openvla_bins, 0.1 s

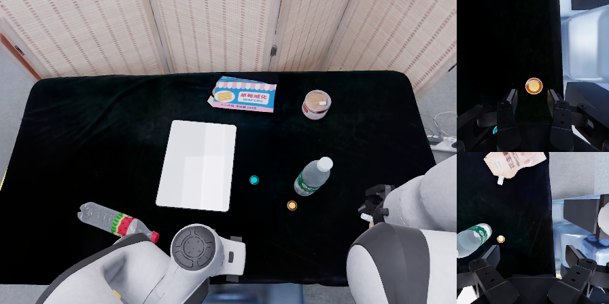R 261 157 532, 2 43 90, -10 90 -42, 85. L -50 283 745, 1 40 91, -11 91 -40, 41. Camera 857, -1 -39 -92

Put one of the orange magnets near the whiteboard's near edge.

128 128 128 128 128 128 255 129 130 132 128 128 128 122
